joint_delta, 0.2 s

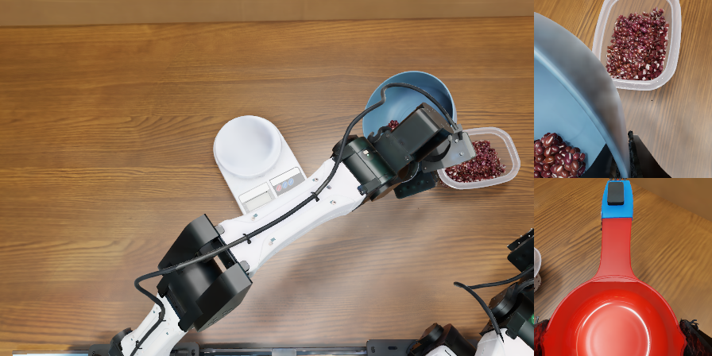R joints -46 39 26 -24 3 1, 175 -450 175, 51 -63 -58, -76 -65 3, 64. L joints -56 127 114 -34 4 19, 326 -248 179, 32 -59 -74, -94 -30 -17, 4. Camera 40 11 904, 34 1 -94, -1 -100 -2

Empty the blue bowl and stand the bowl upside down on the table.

R417552520542469490459 L475560549567538471496
